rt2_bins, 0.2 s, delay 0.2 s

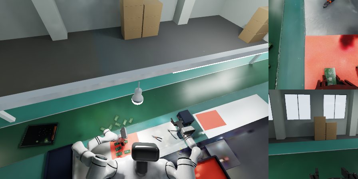R 419 -334 226, 93 24 -28, 25 -97 0, 64. L 257 127 24, 10 -36 -93, -96 -27 0, 27. Camera -78 63 1262, 62 -1 -78, 3 -100 3

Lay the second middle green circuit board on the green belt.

0 128 128 128 128 128 128 0 128 127 137 128 128 128 255
